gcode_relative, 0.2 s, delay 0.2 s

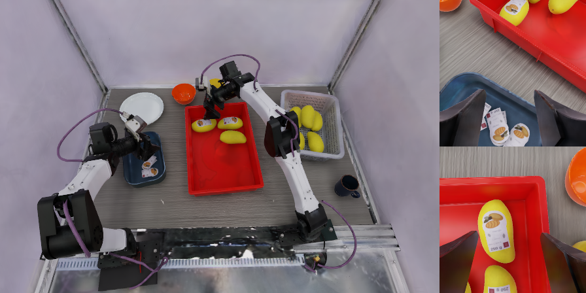R 519 2 121, 11 81 -57, 99 -7 8, 74. L 357 212 153, 59 -72 -37, -78 -63 0, 58. Camera -162 21 923, 52 -6 -85, -11 -99 0

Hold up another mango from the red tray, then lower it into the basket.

T1 G91 G1 X-1.0 Y0.6 Z-0.4 A-0.2 B0.3 C0.0 S75.4
T2 G91 G1 X0.0 Y0.0 Z0.0 A0.0 B0.0 C0.0 S58.1
